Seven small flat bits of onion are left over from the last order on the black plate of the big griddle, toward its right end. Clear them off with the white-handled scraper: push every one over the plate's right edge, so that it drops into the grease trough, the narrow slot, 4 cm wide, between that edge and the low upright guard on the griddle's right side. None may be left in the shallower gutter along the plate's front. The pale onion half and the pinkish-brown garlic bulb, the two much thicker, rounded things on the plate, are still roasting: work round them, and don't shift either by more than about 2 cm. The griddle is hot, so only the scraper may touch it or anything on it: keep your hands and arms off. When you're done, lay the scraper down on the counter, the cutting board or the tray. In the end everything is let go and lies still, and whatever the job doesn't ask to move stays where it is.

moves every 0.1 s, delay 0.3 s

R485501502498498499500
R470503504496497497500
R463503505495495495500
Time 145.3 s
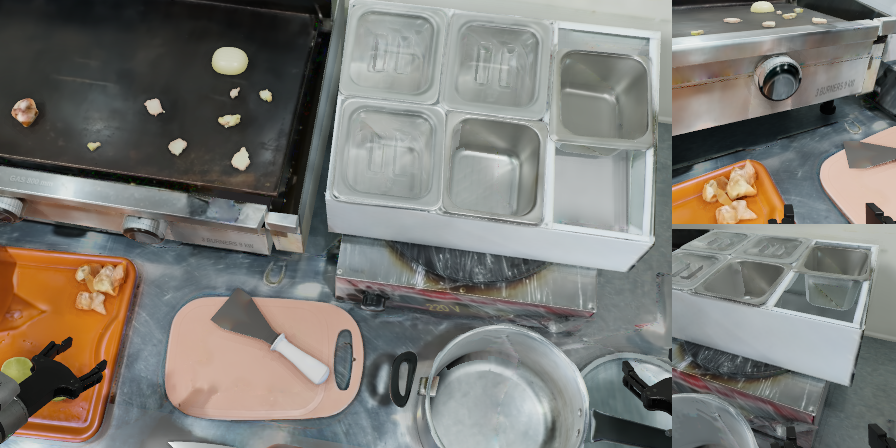C566 R609765317481557580597497524063e604750216 L400795328543558569585499447063e399775244

R465502505495495495500
R464500505494494495500
R464500505494494495500
R464499505494494495500
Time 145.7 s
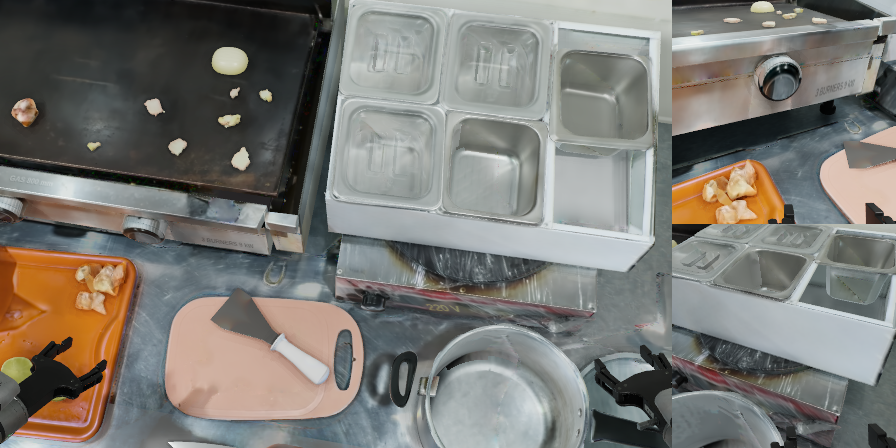C566 R597767319480564575596497529063e606747219 L400795328543558569585499447063e399775244

R464499505495494495500
R464498506495494495500
R464498506494494495500
R464497506494493495500
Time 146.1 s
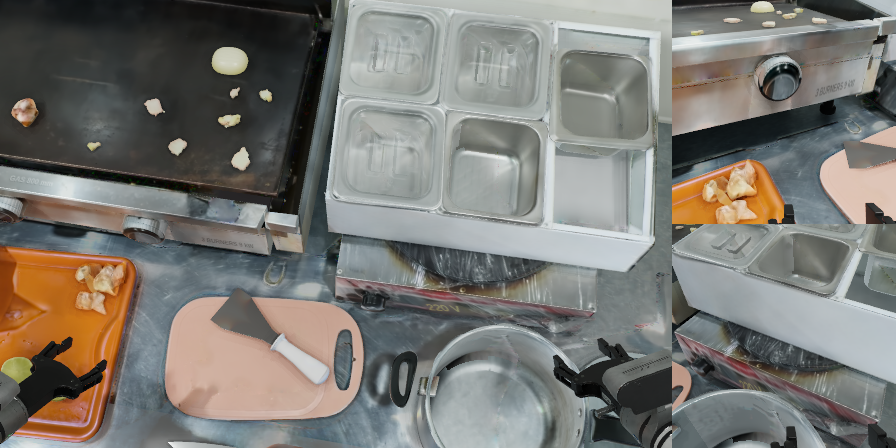C566 R582767321478571567593496535063e611739226 L400795328543558569585499447063e399775244

R464496506495493495500
R463497506495493495500
R462497506494492494500
R463496506494493495500
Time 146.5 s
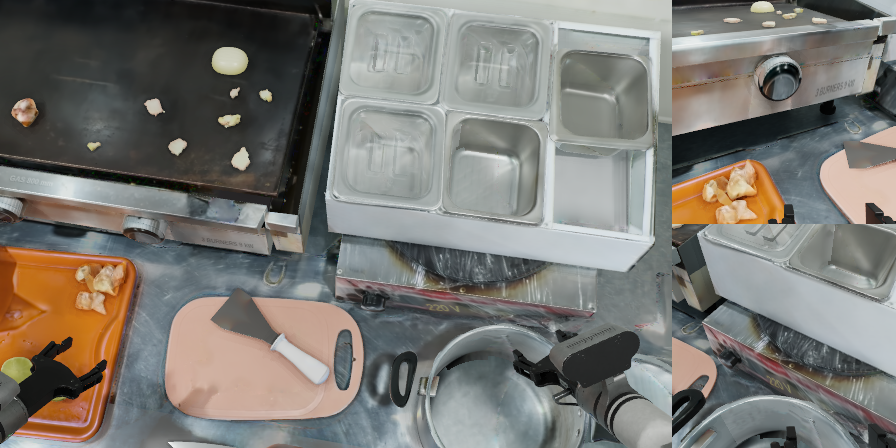C566 R568767324477578558591496542063e614727239 L400795328543558569585499447063e399775244

R465493509495494496500
R464495508495494496500
R463496508495494496500
R462498507494493496500
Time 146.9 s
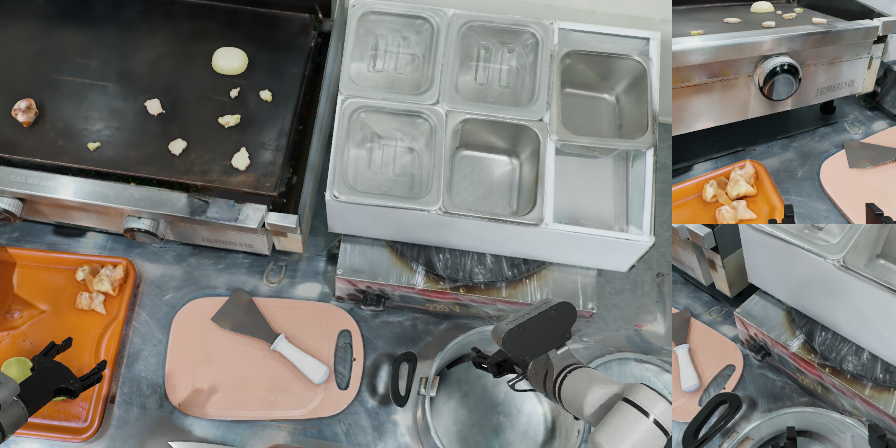C566 R553767325478585547586495550063e610715257 L400795328543558569585499447063e399775244

R462500507494493495500
R462502506494494495500
R462504506494494496500
R462507505493493496500
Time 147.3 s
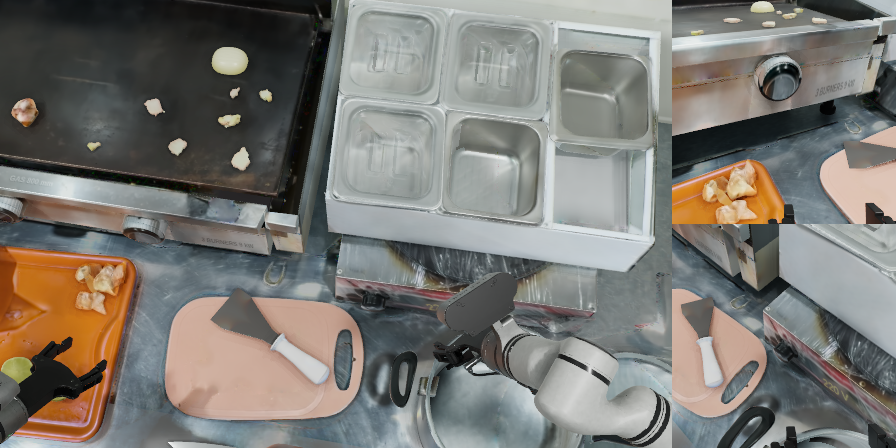C566 R539767328480591537582494558063e600709275 L400795328543558569585499447063e399775244

R463509504493493495500
R464512503494494495500
R465515502494494495500
R466517502494494495500
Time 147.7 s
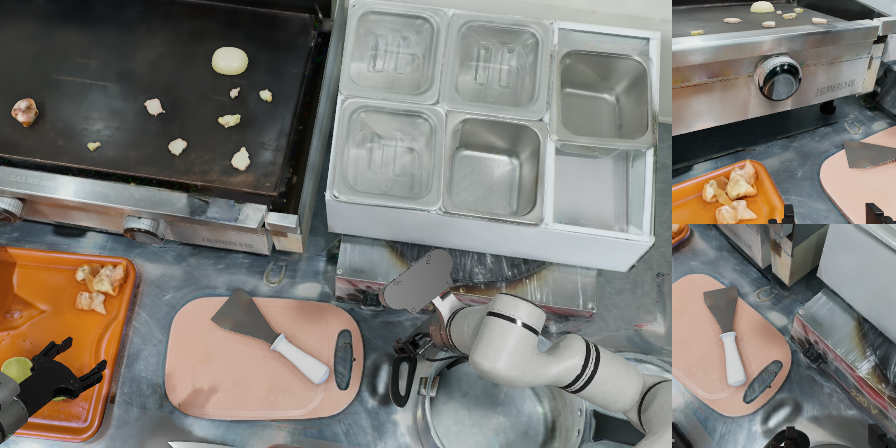C566 R527770330483594528577495564063e587708289 L400795328543558569585499447063e399775244

R468519501494494495500
R470522500494495495500
R471524499494495495500
R473526498494495495500
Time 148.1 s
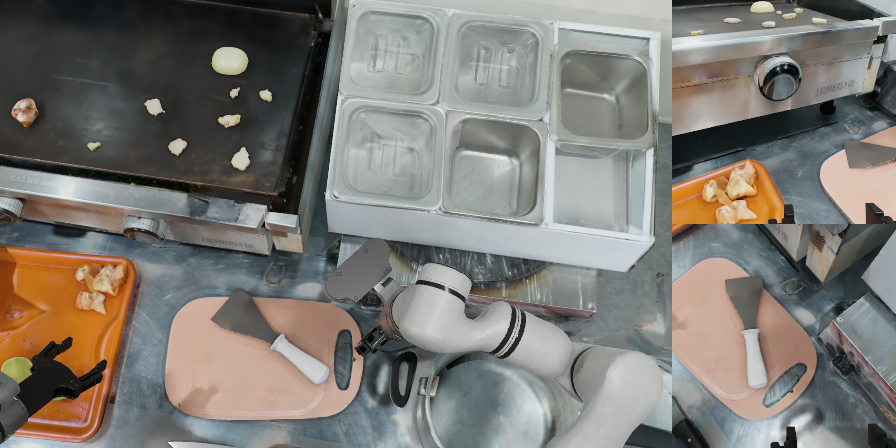C566 R512777332488598517570496572063e569710299 L400795328543558569585499447063e399775244

R474527498495495495500
R477525498495496496500
R484517498497498497500
R489515498498498498500
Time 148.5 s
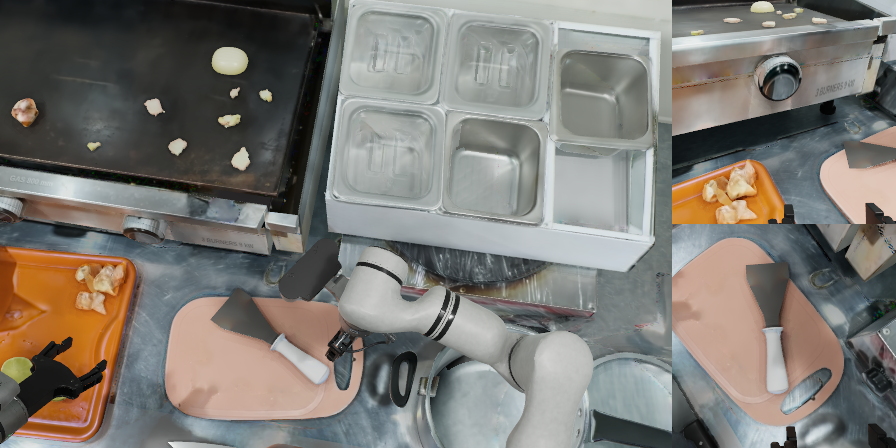C566 R503785332493599510565497576063e555713303 L400795328543558569585499447063e399775244

R490514499498498498500
R491514499497499498500
R491512500
R493510500499499499500
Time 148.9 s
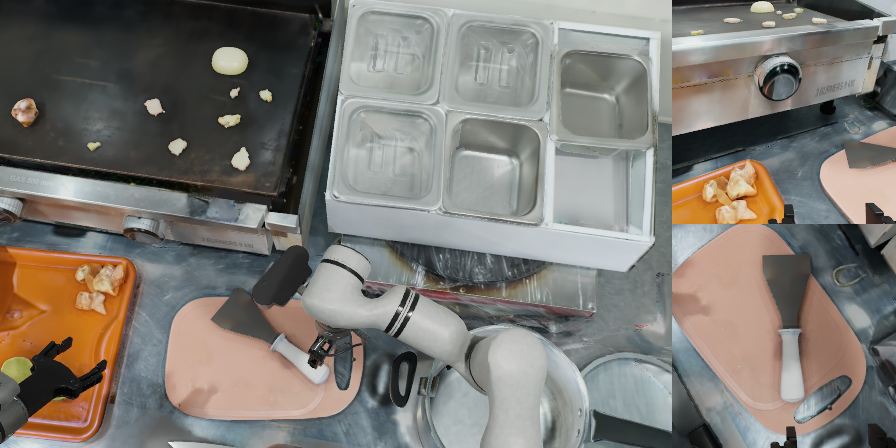C566 R496793331497600504561498579063e544717303 L400795328543558569585499447063e399775244

R495507500
R496506500499500499500
R497506501499500499500
R497506500499499499500
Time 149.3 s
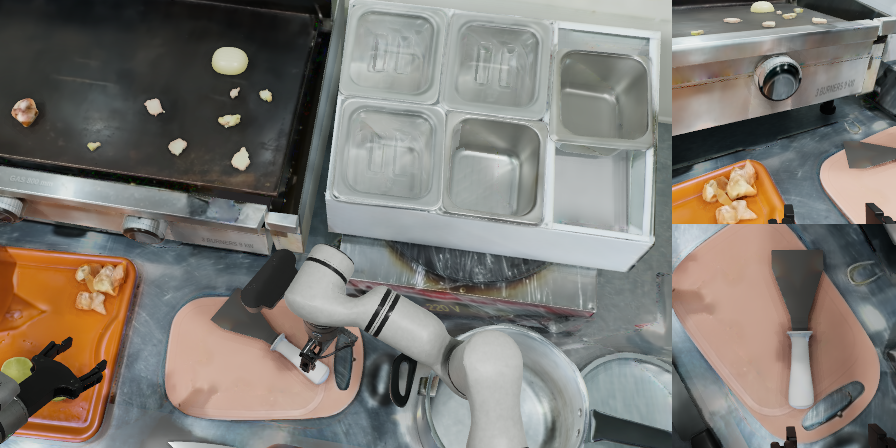C566 R494797330498600502560499580063e540719303 L400795328543558569585499447063e399775244

R496506500
R497505501
R499502501
hold
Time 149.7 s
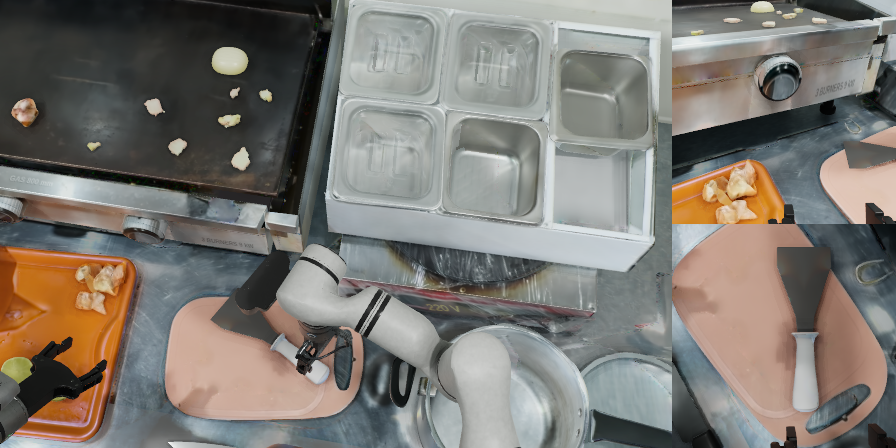C566 R492799330499600501559500581063e537720302 L400795328543558569585499447063e399775244

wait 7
R496515501499501499500
R492529501
R491535498499501500500
R491535497
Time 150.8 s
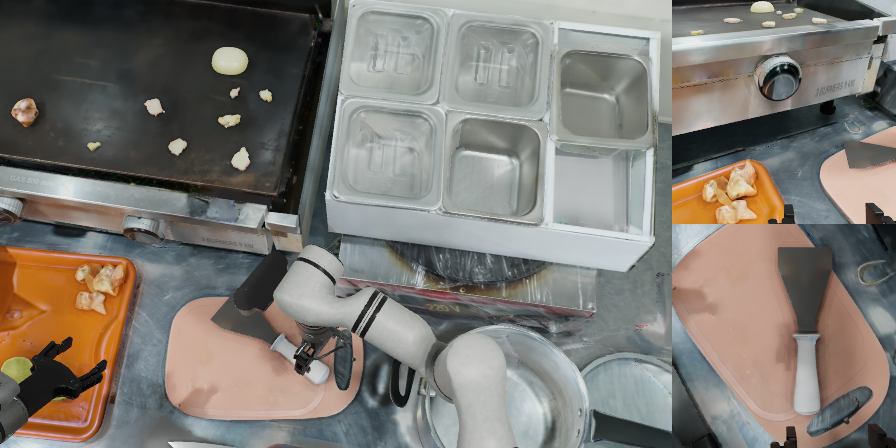C566 R491801331500600501559500581063e535721302 L400795328543558569585499447063e399775244

R494534499
R494530498
R497519498500501500500
R499515498
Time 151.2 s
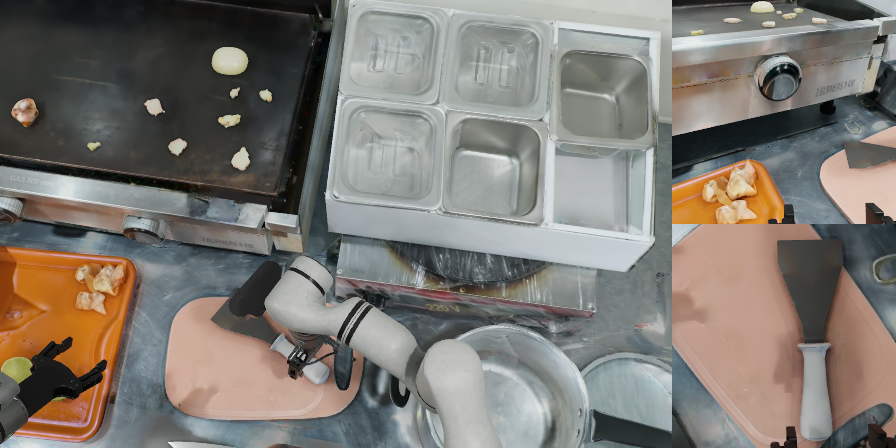C566 R488813331500600500560500580063e531728301 L400795328543558569585499447063e399775244

R500515499
R498515497
R500512499
R500510499
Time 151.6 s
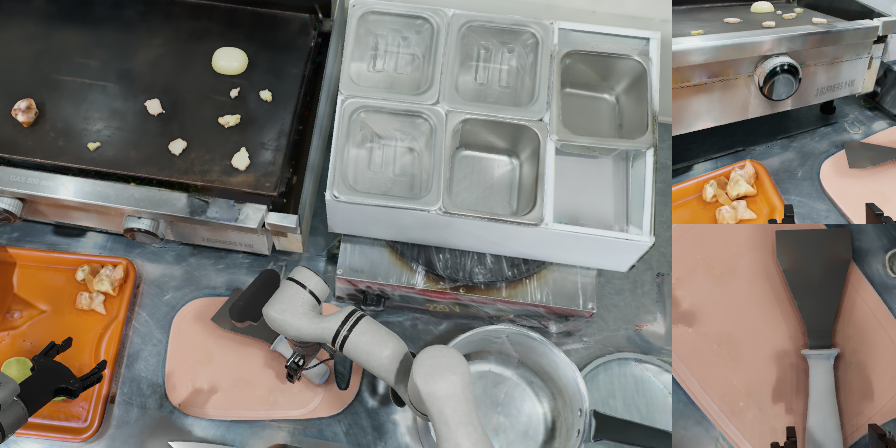C566 R487821331500600501561500579063e529732300 L400795328543558569585499447063e399775244

R500509499
R500508499
R500508499
R501507499
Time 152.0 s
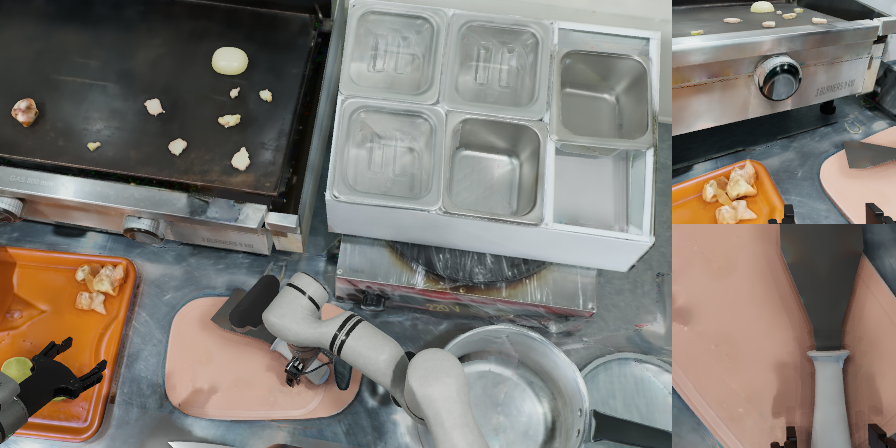C566 R487826331500600500561500579063e528735299 L400795328543558569585499447063e399775244

R500506499e498498500
R500503499e498497500
R498499500
hold
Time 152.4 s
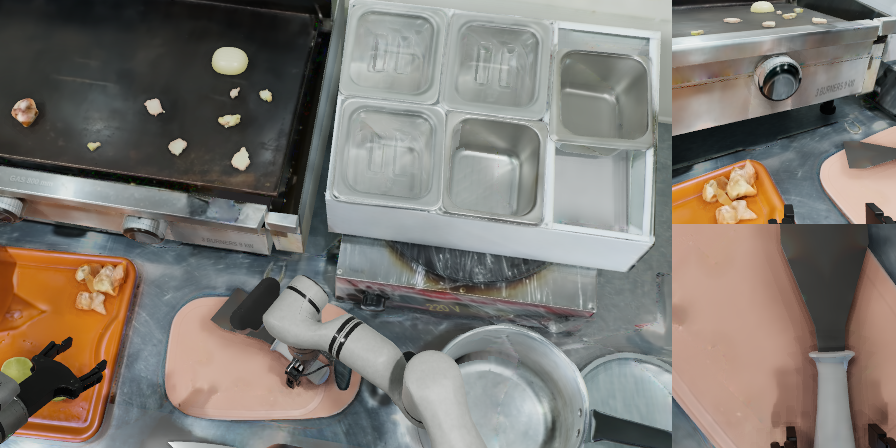C566 R488829331501600500561500579063e528736299 L400795328543558569585499447063e399775244

hold
hold
R499500499500500500460 L500500500510514516500
R499500499500500500460 L500500500519527533500
R500500499500499500460 L500500500522531537500
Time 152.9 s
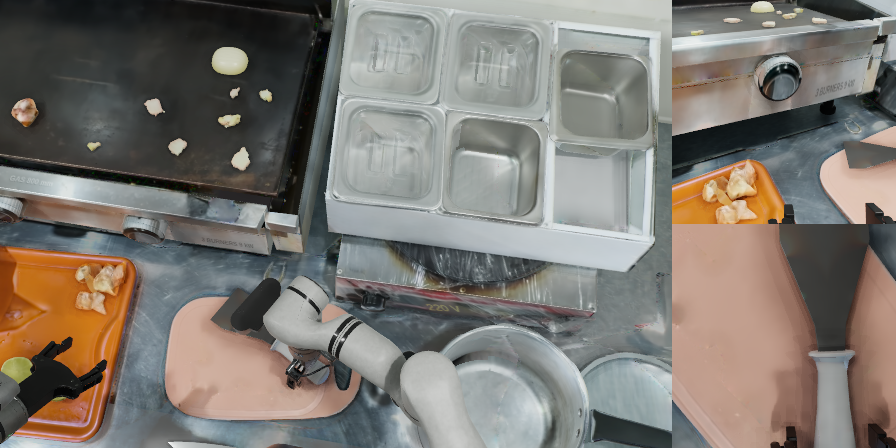C566 R487829331500600500561500579063e527736299 L400795328543558569585499447063e399775244

R500500499500499500464 L500500500522531538500
R499500499500500500464 L500500500522531537500
R499501499500500500464 L500500500522531537500
R500501500 L500500500522531537500
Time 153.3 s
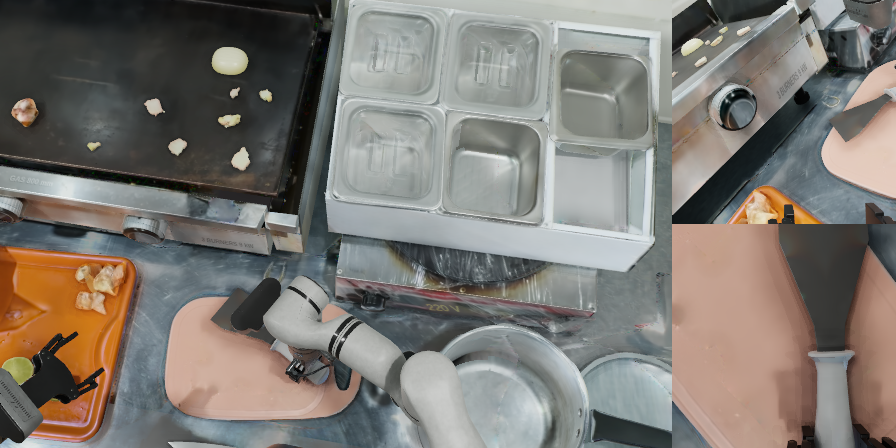C566 R487829331500600500561500579037e527736299 L400795328543558569541556428063e399775244

R500500500 L500500500522531538500
L500500500522531538500
L500500500522531537500
L499500500522531537500
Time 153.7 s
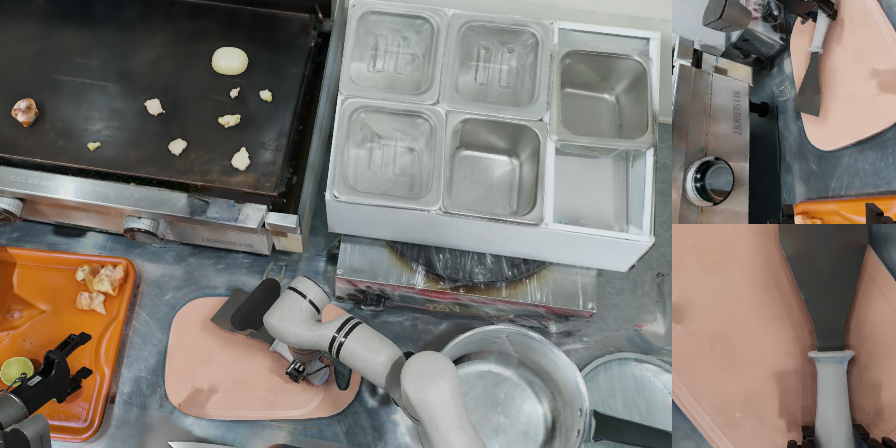C566 R487829331500600500561500579037e527736299 L400795328543558569477581446063e399775244

L499500500522530537500
L499500500522530537500
L499500500522531537500
R500488497e504487504 L517488501519521523500
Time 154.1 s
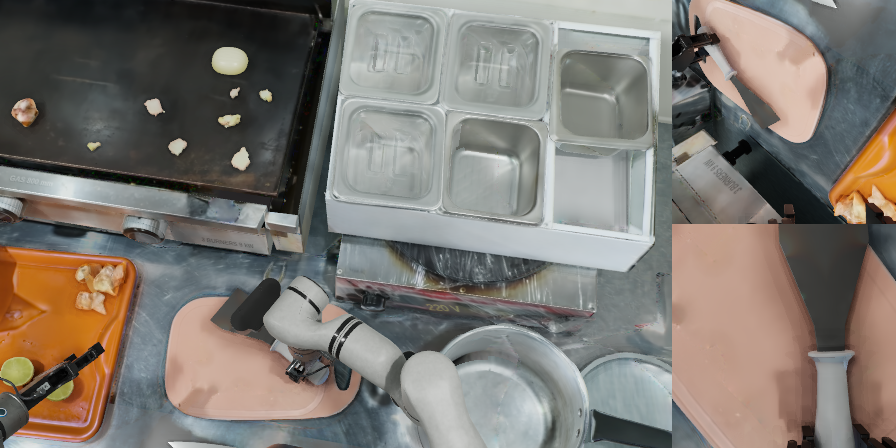C566 R487829331500600500561500579037e528735299 L400795328543558569421561499063e399775244

R500475494500502500490e508479506 L535476501516511509500
R499468492500505501490 L545470501516510504500
R502469489500506500490 L545470501516511502500
R502470485499507500490 L545470501516511502500
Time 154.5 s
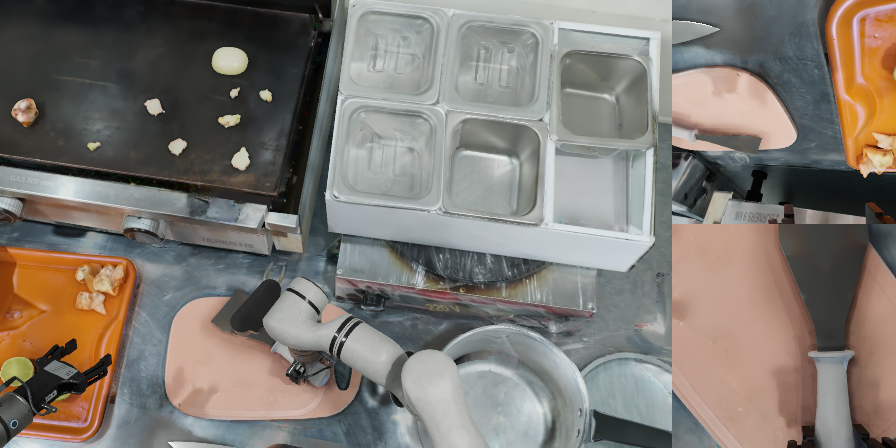C566 R487825329500600500562500578037e529732300 L407790328546553571412515545063e402777243

R502471485500508501490 L545470501516511502500
R503473485500509501490 L543471501517512501500
R505474485500510500490 L541472502517512501500e514506501
R505475487500510500490 L538474502516511502500e512505501
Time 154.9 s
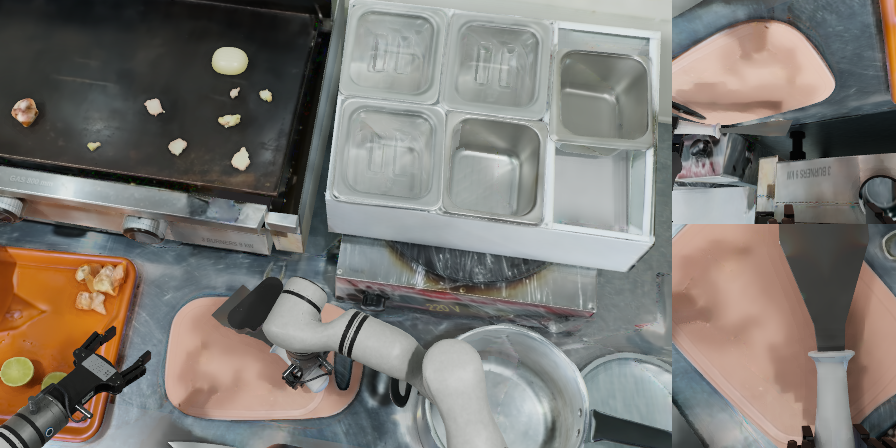C566 R487813323500600500571500571037e534724302 L426778328555539574420501560063e410781243

R504476488500509500490 L536475500516511502500
R505477489500510500490 L534477500516511502500
R505477490500510500490 L533478500516511503500
R504478492500510500490 L530480500516510504500
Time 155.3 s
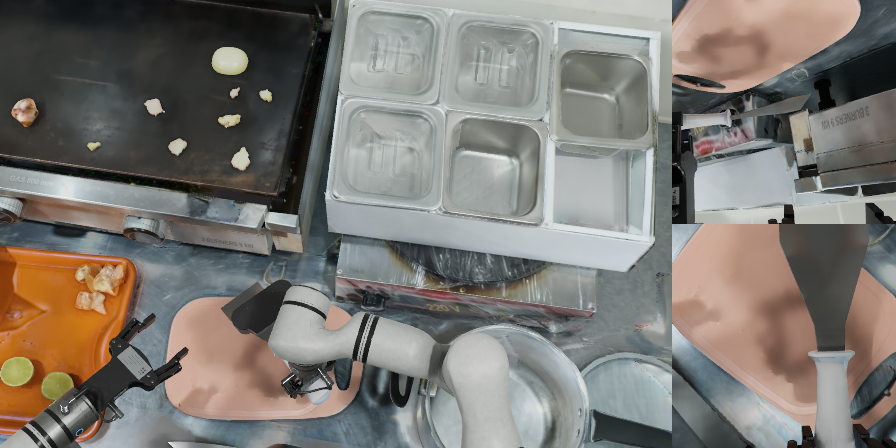C566 R489804317500600500581501559037e539718303 L441768328567523571431482570063e416784245

R504478493500510500490 L529480500517510504500
R504482494500508500490 L523485500514508503500e504502502
R504486496500506500490 L518490499511507502500e501500498
R503488496500505500490 L513494499509505503500
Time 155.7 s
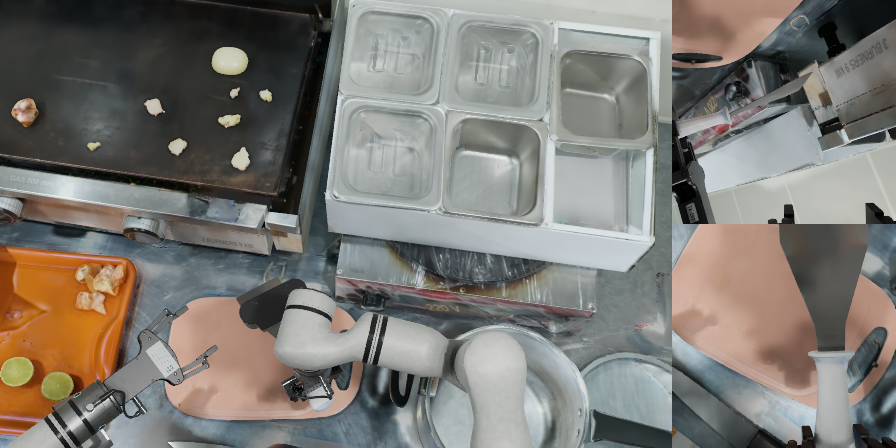C566 R491796314500600499588501547037e541714302 L452761328575513565442464573063e419786248

R502489497500504500490 L510495500507504502500
R502488498500505500490 L512495500508505502500
R503487498500506500490 L514496499510505503500e500500500
R503486497500506500490 L515496499510506504500e499499497
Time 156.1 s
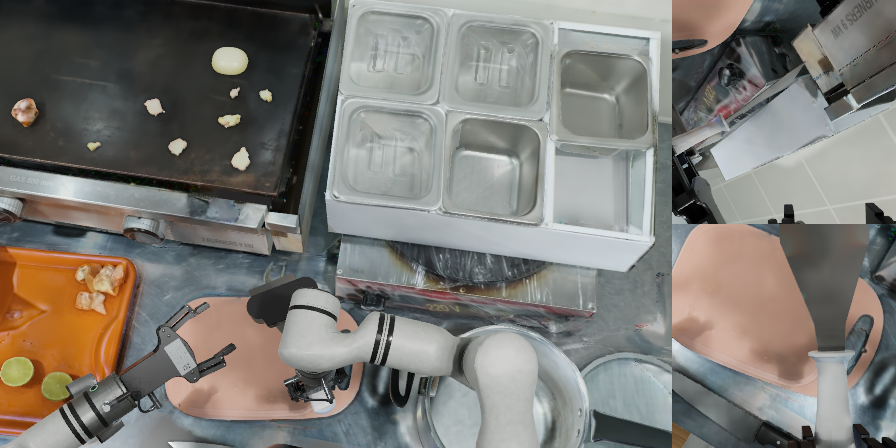C566 R492791312500600499592501539037e543710302 L459757328580506560450450571063e420786250

R503485497500507500490 L513498499510505504500
R503484498500507500490 L513499499512506504500
R503485499500506500490e502496499 L513500499511506503500
R503485500500507500490e501497499 L513500499510505503500e497499499
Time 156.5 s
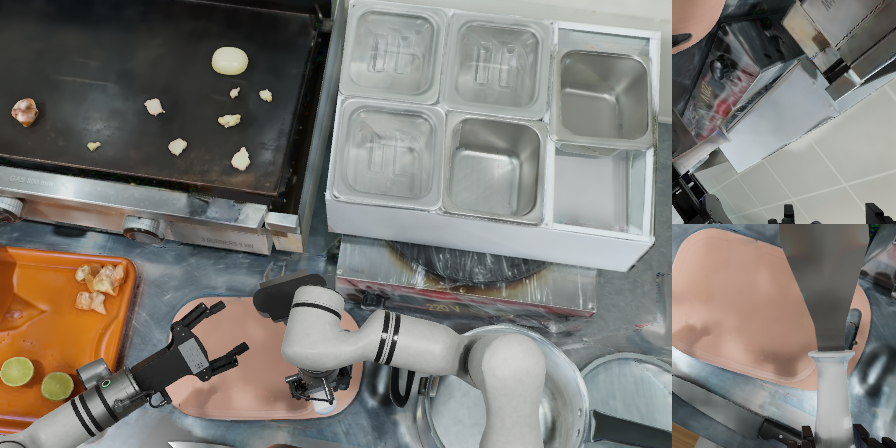C566 R493786311500600499596501529037e544707301 L464755327584501554459436565063e421787251

R503486502500508500490 L514501499511505504500e494498496
R502485503500508500490 L511503499510505504500
R501484502500508501490 L510503500510505504500
R501484503500508501490 L512504499510505505500
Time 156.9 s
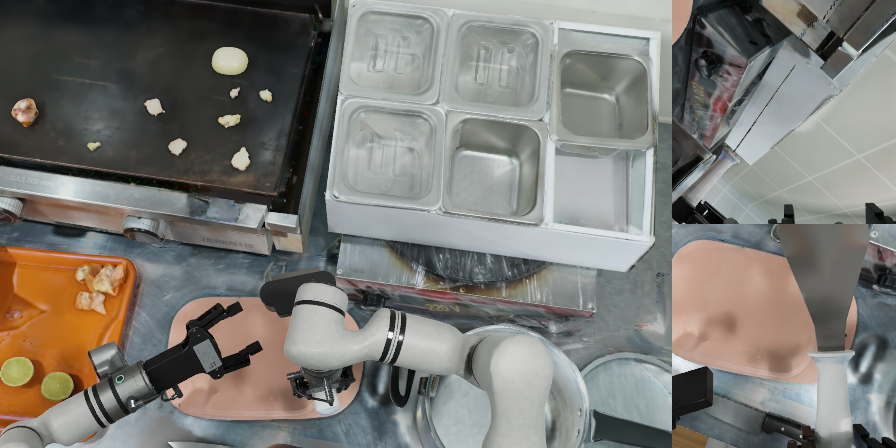C566 R494781311500600500598500521037e545705301 L469755327588498547467425557063e422787252

R501483504500508500490 L513504499510505505500e492498499
R500483504500508500490 L512504499510505504500e489497497
R499483503500507500490 L509504500509504504500
R499483504500507501490 L509503499509504504500
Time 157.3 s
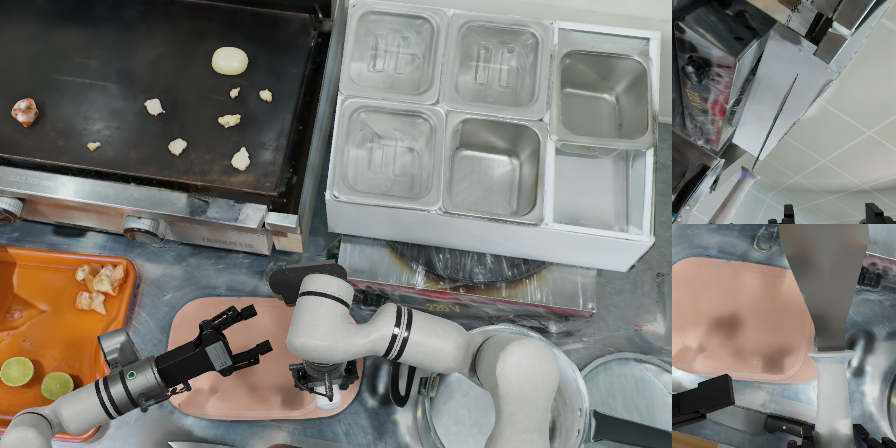C566 R496775311500600500600500510037e545702299 L475757326592496540477414545063e421787254

R498487503500506501490 L508502499507503503500
R496487503500505501490 L508503499506503503500e489497498
R493486503500504500490 L509503500508503503500e486496497
R492485503500504500490 L507504500508503503500
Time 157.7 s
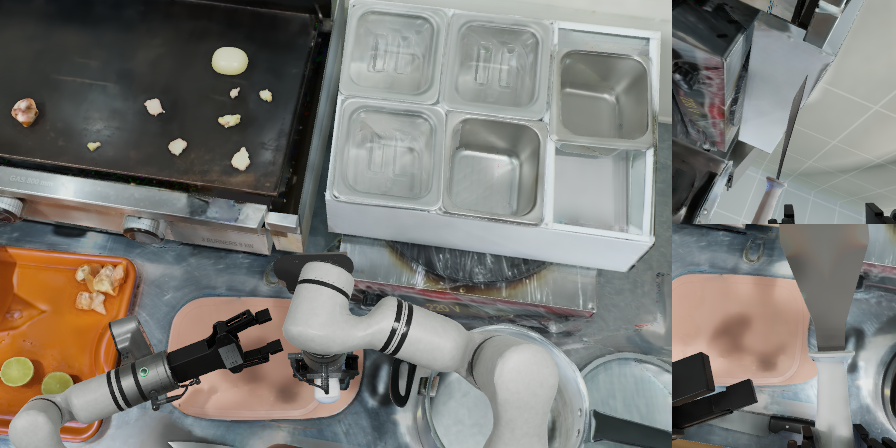C566 R495769313500600500600500501037e543699298 L478758326594496535484408534063e418786255

R492486502499504500490 L508503500507503503500
R495491501 L507502499505503502500
R497496500 L508502500506503503500e490497502
L511503500508503504500e488496502
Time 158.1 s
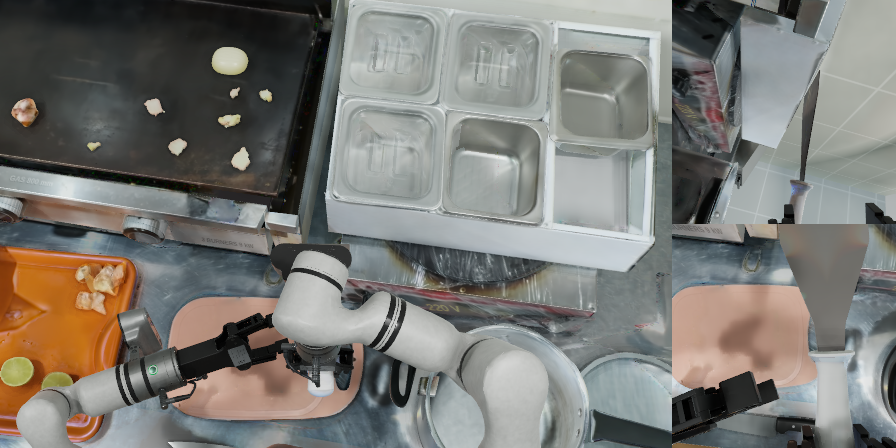C566 R493765314500600501600500497037e540697296 L481759326595496531488404525063e416785255

L511503500508503504500
L510503500507503503500
Re502494497 L509502501505502502500
Re502493497 L509501501503502501500e493497502
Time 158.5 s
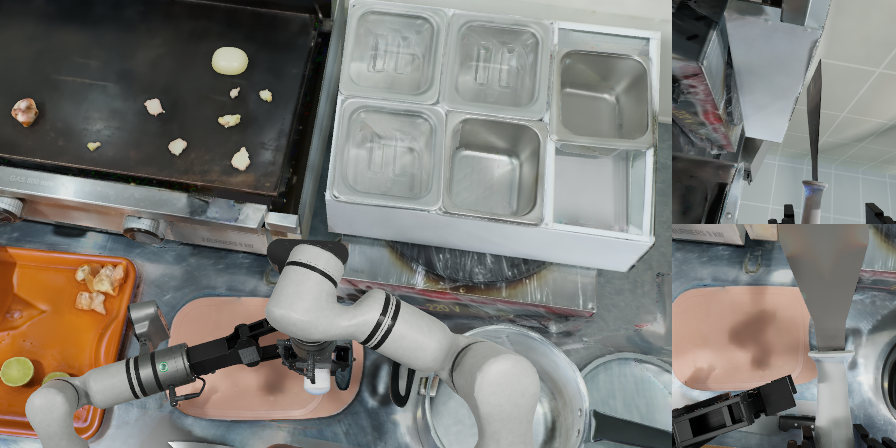C566 R492763314500600500600500496037e537696295 L485760326596498527493401515063e413785257

R498498501 L508501501503501501500e491496501
L506501501
L506501501502501501500
L506501501
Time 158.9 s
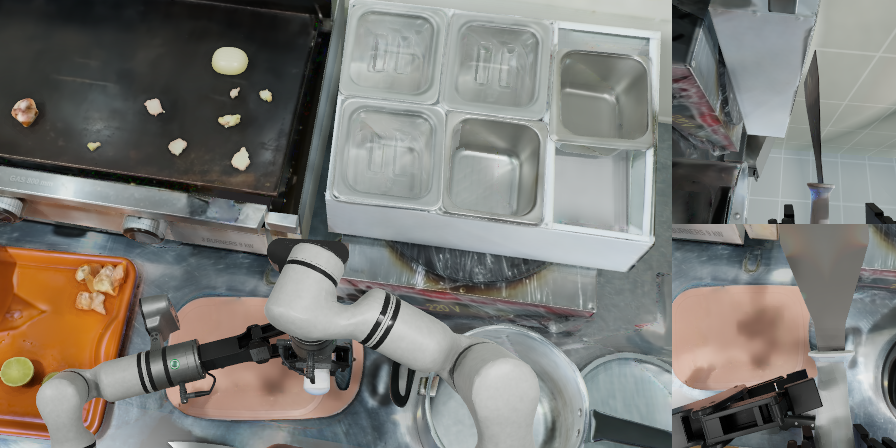C566 R492763314500600500600500495037e538695295 L489761326597498524496400508063e412784259

L506501501502501501500e493497502
L505501501e492496500
L504501501501500501500
L505500501502500501500
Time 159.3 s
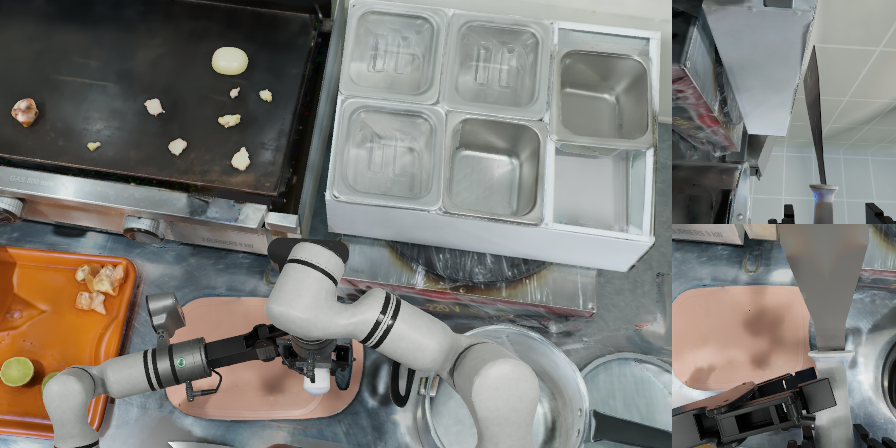C566 R492763314500600500600500495037e538695295 L491761326597499523497400506063e412784259

L505501501
L506500500502501501500
L506500500e493497503
L506500500502501501500e492497502
